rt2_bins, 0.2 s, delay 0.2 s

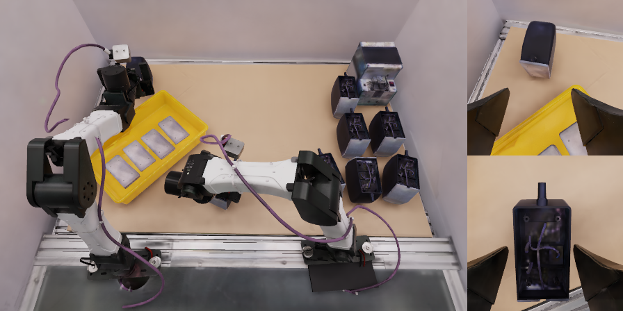R 200 9 99, 60 -33 -73, -47 -88 0, 88. L 537 289 172, 94 13 -31, 13 -99 -1, 82. Camera -117 -5 842, 47 -2 -88, -6 -100 -1

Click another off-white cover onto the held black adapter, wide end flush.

0 142 120 135 140 148 128 0 108 106 125 118 151 151 46
